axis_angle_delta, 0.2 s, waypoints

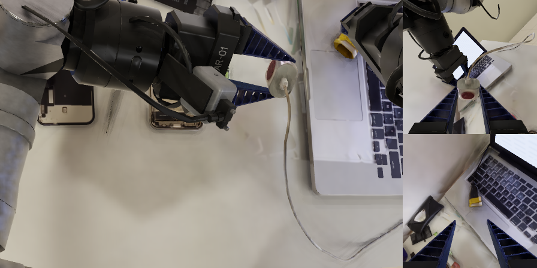R 392 -190 104, 50 -20 -84, -68 -69 -24, 63. L 329 -46 156, -13 -98 -13, -68 18 -71, 42. Camera 129 213 708, 23 -27 -94, -7 -96 26

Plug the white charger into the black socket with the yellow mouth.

right position: 1.0 -0.6 -1.4; rotation: -1.00 0.03 -0.01 9.6; gripper: 6.4
left position: 0.0 0.0 0.0; rotation: 0.61 -0.74 -0.29 0.1; gripper: 0.0
